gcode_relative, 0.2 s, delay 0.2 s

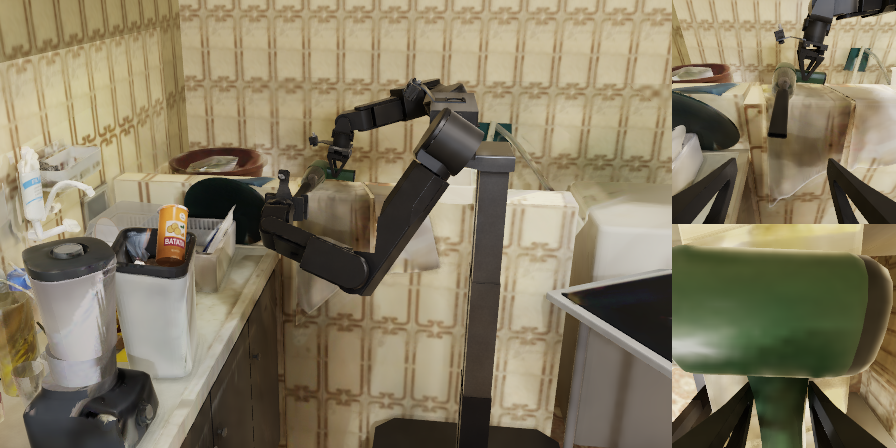R 355 -402 253, 17 0 -99, -2 -100 0, 42. L 424 -45 269, -2 -100 -7, -100 2 0, 71. Camera 15 1776 880, 15 -93 -34, -99 -15 0

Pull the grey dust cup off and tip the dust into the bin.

T1 G91 G1 X-0.1 Y0.4 Z-0.1 A0.0 B0.0 C0.0 S0.0
T2 G91 G1 X0.0 Y0.0 Z0.0 A0.0 B0.0 C0.0 S69.9
